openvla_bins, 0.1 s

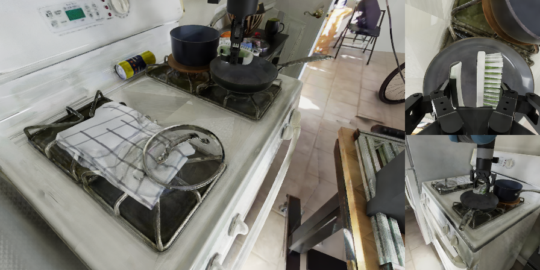R 93 -230 563, -2 70 71, 20 -70 69, 63. Camera 362, 3 -70 -71

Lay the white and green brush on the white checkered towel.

128 130 130 128 128 128 70
